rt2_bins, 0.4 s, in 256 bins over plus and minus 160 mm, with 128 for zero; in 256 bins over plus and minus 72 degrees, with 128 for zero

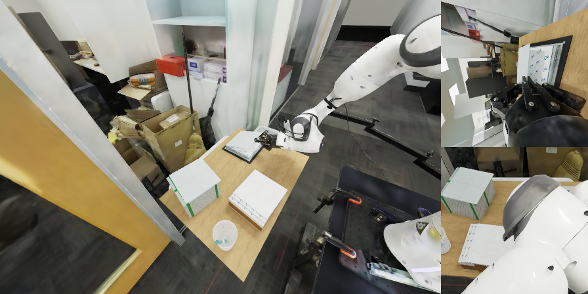R 630 -260 128, 90 -9 -42, -42 2 -91, 9. Camera 389 406 753, 44 -56 -70, -81 -58 -5

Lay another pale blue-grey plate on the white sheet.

0 109 129 111 128 128 128 139
